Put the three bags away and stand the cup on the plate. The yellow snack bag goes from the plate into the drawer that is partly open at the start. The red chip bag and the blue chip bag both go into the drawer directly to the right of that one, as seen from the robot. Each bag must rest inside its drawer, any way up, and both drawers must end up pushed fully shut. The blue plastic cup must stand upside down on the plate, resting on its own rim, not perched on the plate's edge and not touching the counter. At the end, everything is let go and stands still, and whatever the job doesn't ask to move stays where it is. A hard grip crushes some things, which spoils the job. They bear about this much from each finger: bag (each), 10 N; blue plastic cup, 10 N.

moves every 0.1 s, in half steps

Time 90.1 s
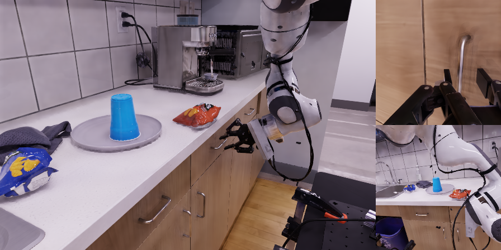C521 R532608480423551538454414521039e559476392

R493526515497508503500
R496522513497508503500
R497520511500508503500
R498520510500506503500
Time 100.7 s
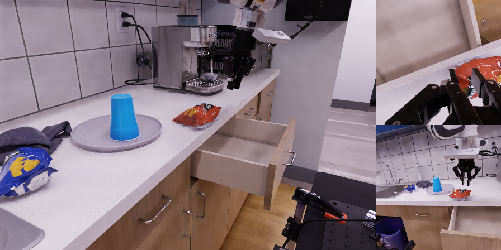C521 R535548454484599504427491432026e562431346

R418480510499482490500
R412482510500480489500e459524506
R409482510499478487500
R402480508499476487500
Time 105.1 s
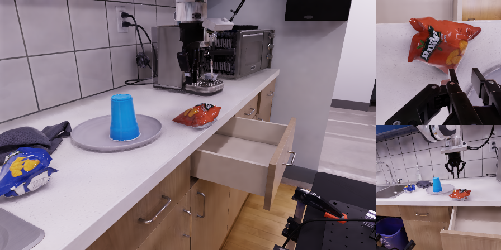C521 R502544454500600500453500412026e560437358

hold
hold
hold
hold
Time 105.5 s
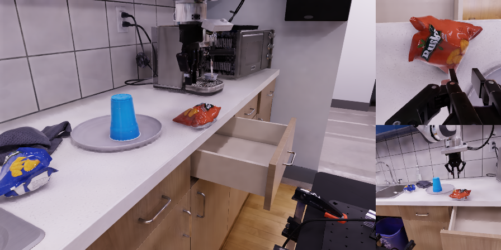C521 R502545455501600500453501411026e560437358

hold
R501498499
R503498497
R503498497
R503498497
R503498497
R503498497
R491524508499486501540
R478548518499472501540
R476550521499474501538
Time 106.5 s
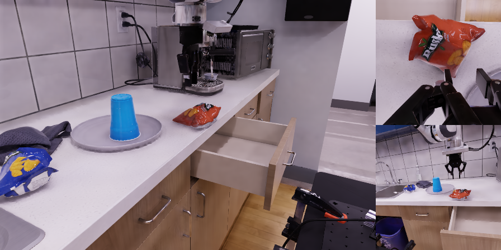C521 R502546455501600500458501409038e559438359

R466568528499470501530
R457580533500466503522
R457570533500470506513
R461578529501478507505
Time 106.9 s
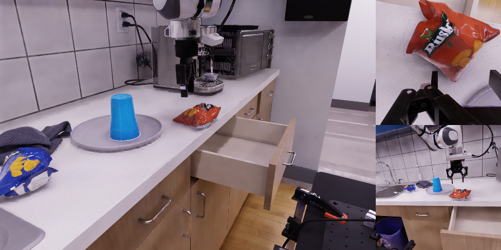C521 R499557458504600499474500404068e554444364

R467586526503482509500
R473590521503488509500
R479594515503494509500
R480568511501496507500
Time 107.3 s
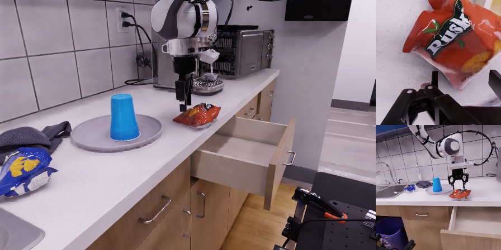C521 R498568459504600499479500402068e551450368

R481556510501498507500
R483548508503498509500
R493536507503500509500
R506528503503500509500
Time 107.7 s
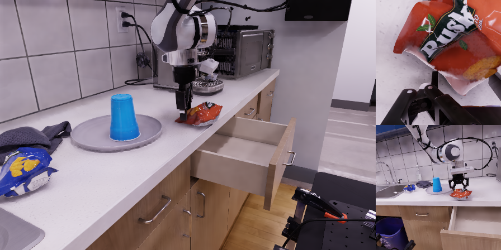C521 R499576460505600499480500402068e549453370

R506518500501500510500
R510510499501502510500
R510506496501504510500
R511504492503506509500
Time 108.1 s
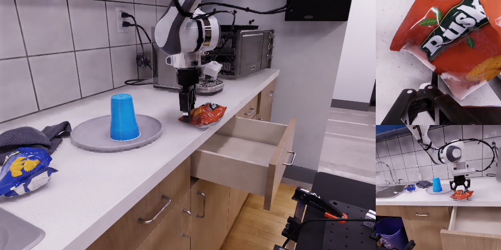C521 R501578461504600499478500402068e550454371

R507502490503504509500
R507498487503506509500
R509496486503508509500
R513492487503510509500
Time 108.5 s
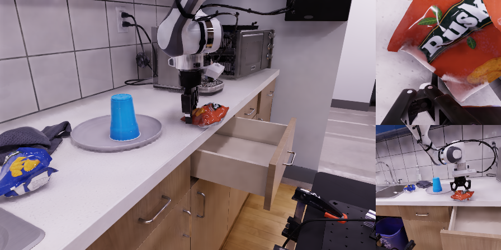C521 R503579461504600499477500403068e550453371

R513492487503510509500
R509492489501510507500
R506492489503508506500
R500492489503506506500
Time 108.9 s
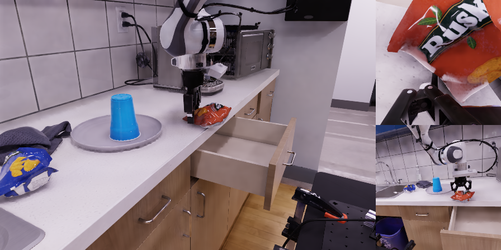C521 R505579461503600498475499403068e551453371

R499492490503506506500
R499492490503506506500
R499492490503506506500
R499492490503504506500
R499494490
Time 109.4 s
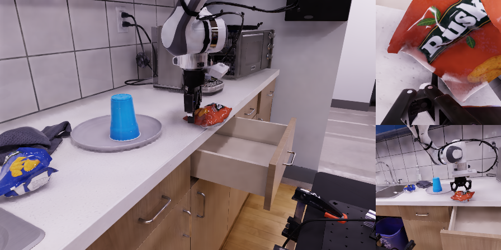C521 R505578460502600499474500404068e552452371

R497496491
R494500494
R493502496
R494504500
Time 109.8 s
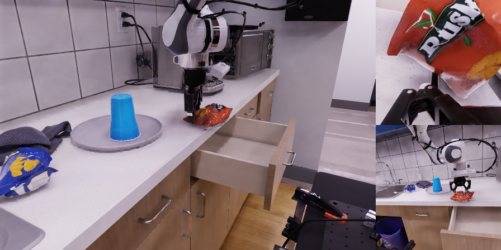C521 R505577459500600500473500404068e552450370

R497504503
R499502504
R499502504
R499502504
R499502504
R499502504
R499502504
R499502504
R499502504
R499502504
R499502504
R499502504
R500502503
R500504503
R501504501
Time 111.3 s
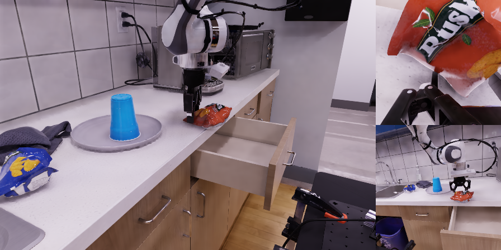C521 R504577459500600500473500404068e552450370

hold
hold
hold
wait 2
R493480504500504500500
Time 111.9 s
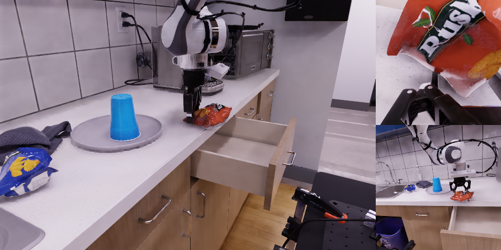C521 R504578459500600500473500404068e552451370

R484462507
R486436505501518504500
R492418497501528507500
R502402487500536508500
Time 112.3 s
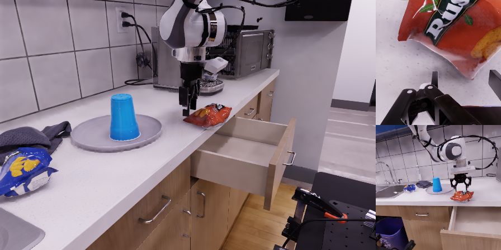C521 R501571463497600503464502407068e553449369

R506394480500540508500
R529414469494540517519
R547440460490538527519
R567464454488538534516
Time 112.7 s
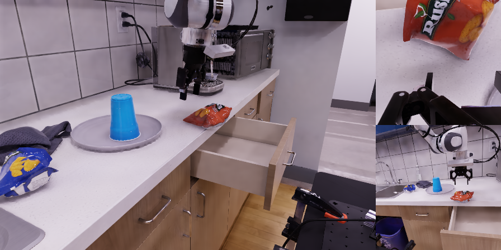C521 R502560463488599504446496416083e558443365

R577474459489536538507
R577478459494534539500
R571476456495530541500
R564474454495530541500
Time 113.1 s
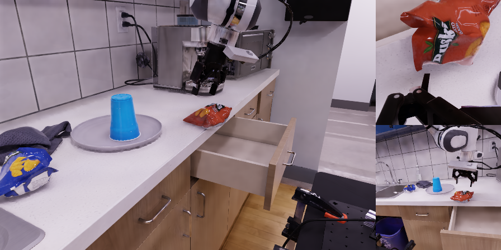C521 R511558463472596503433483428087e565438364

R560474453495528541500
R556478454494528539500
R553482457494528539500
R549488458494528539500
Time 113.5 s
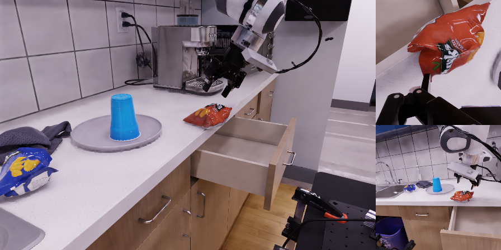C521 R520557460451587507426462444087e573433362

R545494460491528539500
R537498458489526541500
R532500458488524542500
R526500458488524542500
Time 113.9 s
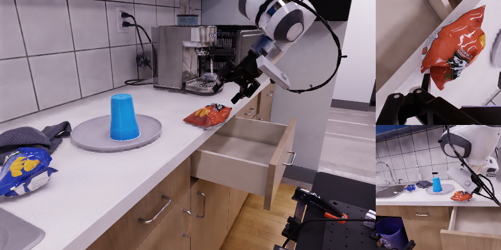C521 R527559458436576512426445461087e578433362

R523502461487524544500
R520506461485524542500
R518510464485524542500
R516516468485524542500
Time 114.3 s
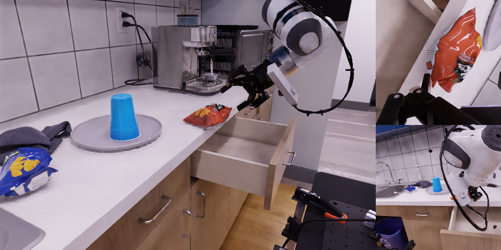C521 R531560455424563517435428478087e581433364

R515522469485524542500
R513526471484524544500
R513528473484524544500
R512528475485524545500
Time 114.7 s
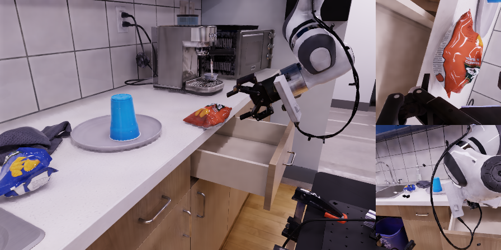C521 R533564453417550523447415492087e583435368

R512526478487526544500
R496526484485526542500
R482526490485526542500
R456518501491518531500
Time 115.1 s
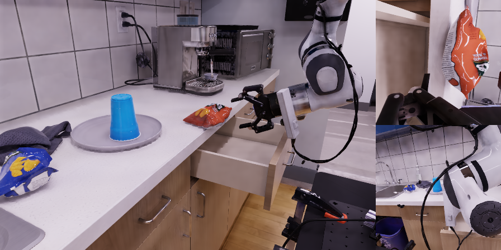C521 R534570452412533533468406509087e584441376

R442510506497508520500
R438502510501502510500
R452492510504500507500
R459492509
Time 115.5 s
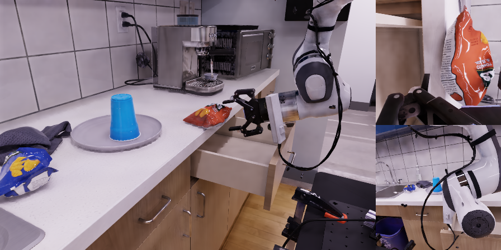C521 R527571454411528536474404512087e583444379

R465496506
R466500505
R467502504
R473504501
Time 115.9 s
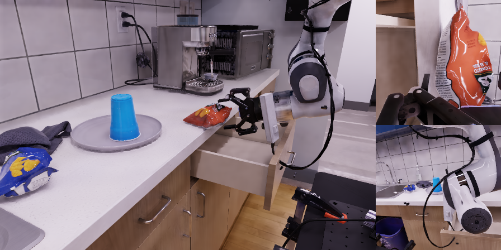C521 R523570455411527536476404511087e582445380

R476504501
R476504501
R474502502
R476504501
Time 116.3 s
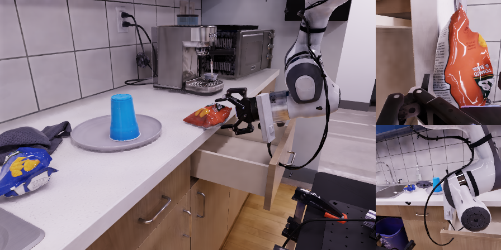C521 R521570456410526536476403510087e581446380

R479504498
R486504497
R490504496
R490504496
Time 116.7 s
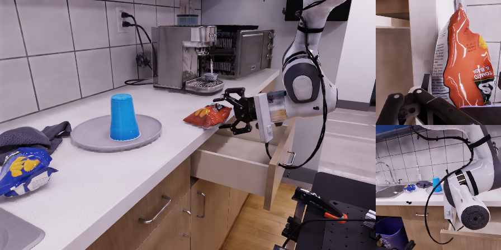C521 R520570457410526536476403510087e580446381

R492504494
R492502494
R493500496
hold
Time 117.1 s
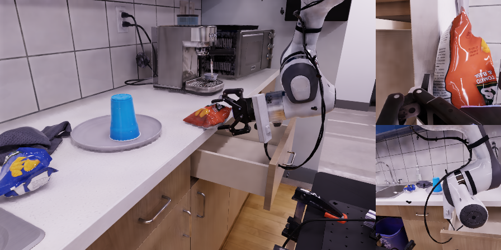C521 R519571456411527535475404511087e580446380

hold
hold
R503498500
R503496500
R503496500
R503496500
R503496500
R503496500
R503496500
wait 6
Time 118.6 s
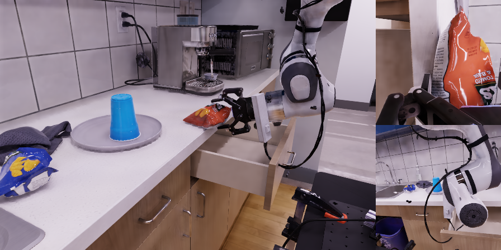C521 R519571456411527536475404510087e579446380

R501500499500500500476
R501500499500500500476
R500502497500498500480
R500500497500498500489
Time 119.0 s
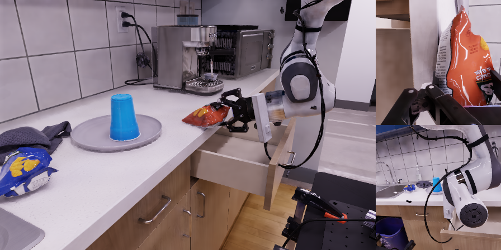C521 R519571456411527536475404510064e580446380

hold
hold
hold
hold
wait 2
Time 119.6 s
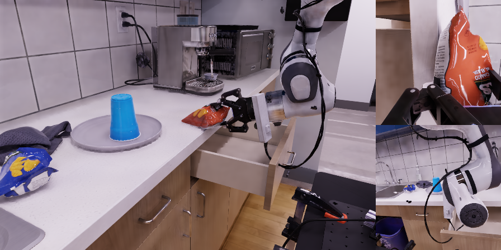C521 R519571456411527536475404510063e580446380

hold
hold
R500486500
R500472500
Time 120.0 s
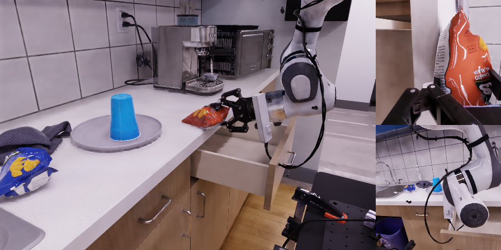C521 R519570456410528535474404510063e580445380

R500454500
R500442500
R500436497
R501436496
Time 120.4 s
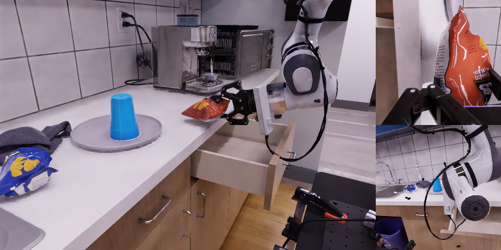C521 R519564457410526535475404507063e581442377

R500454494494502500500
R500472494493502498500
R500490494493502498500
R499500496493502498500
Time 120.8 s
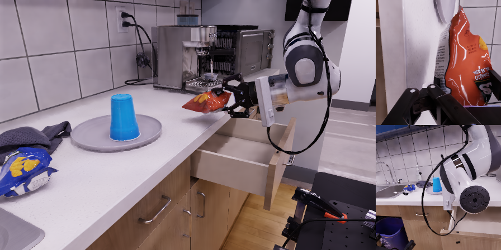C521 R519558456410527535474404507063e582439373

R497502497494502500500
R496502499494502500500
R494500500
R494500500
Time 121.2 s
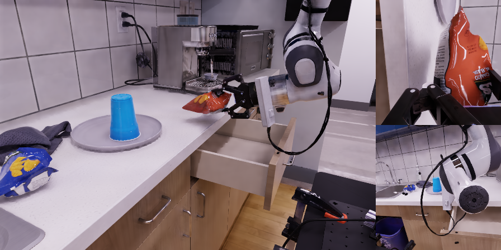C521 R519559456410527535474404509063e582438372

R496498501
hold
hold
hold
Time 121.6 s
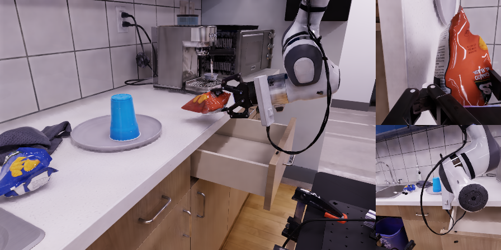C521 R519559456411528535474404510063e581438372

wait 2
R527502516496508493500
R553504529489516486500
R563500536489518483500
R570494541488520481500
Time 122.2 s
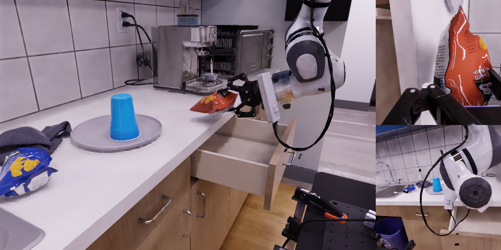C521 R526560460416536540469407517063e582437370

R576494541485522479500
R567498535486520480500
R569500537485518479495
R571502539485518479495
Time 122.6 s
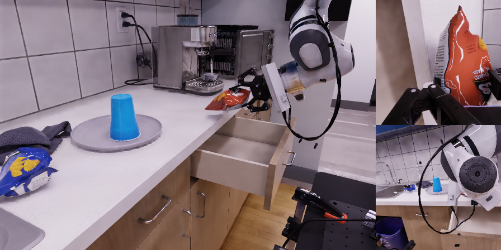C521 R536559465424546547463411526062e583434367

R567504538486516480500
R570506541485516479500
R574508542483518477500
R567508541485516479500
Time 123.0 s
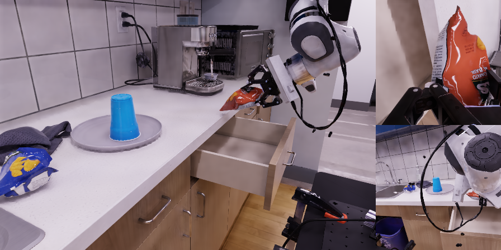C521 R548560470435557550457418538058e584433365

R566518545485516476500
R566530548482516473500
R554536545483512477500
R537562547481506477500
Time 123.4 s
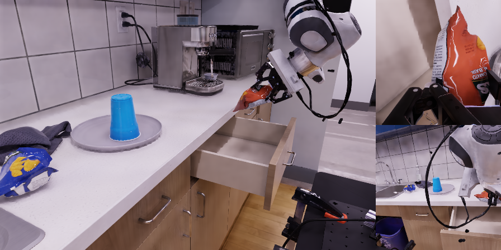C521 R559560476449569551452428550058e583434366

R525588549478502477500
R519608548476498476500
R515620553475498474500
R513626554475498474500
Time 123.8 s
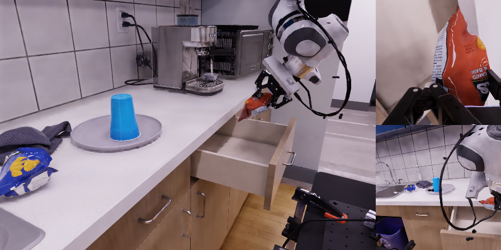C521 R563570481457579543446439558058e579439373

R513626554476498473500
R509598544483498480500
R505592540488496484500
R502584534487496487500
